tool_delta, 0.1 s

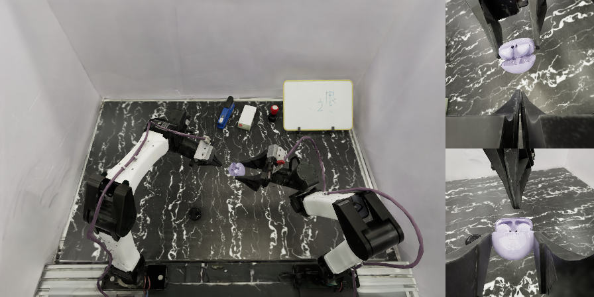R 63 782 415, -96 -12 25, 25 -1 97, 50. L -10 780 433, 89 40 -21, -34 27 -90, 0. Camera 975, 0 84 54, 100 0 0

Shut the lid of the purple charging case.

R500500500500500500489 L492504505501518473500
